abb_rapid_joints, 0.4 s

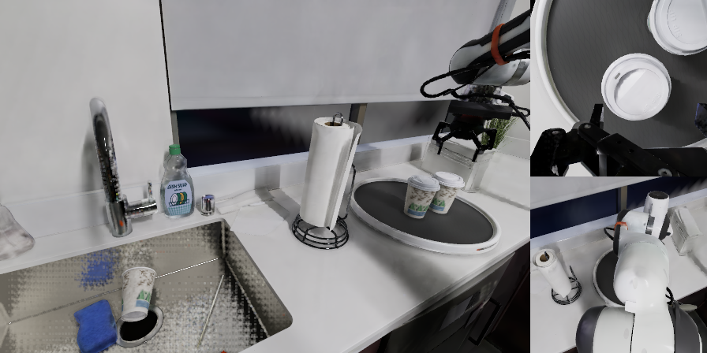R joints -7 25 -22 -91 10 114 27, 609 -287 208, 0 0 -100, 86 52 0, 83. Camera 125 554 450, 85 -35 -40, -37 -93 5
MoveAbsJ [-6.7,24.7,-22.4,-90.5,10.1,113.5,27.3], vmax, fine, tool0;
g_MoveTo 82.5;

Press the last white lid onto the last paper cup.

MoveAbsJ [-6.7,24.7,-22.6,-89.9,9.9,112.9,27.5], vmax, fine, tool0;
g_MoveTo 83.0;
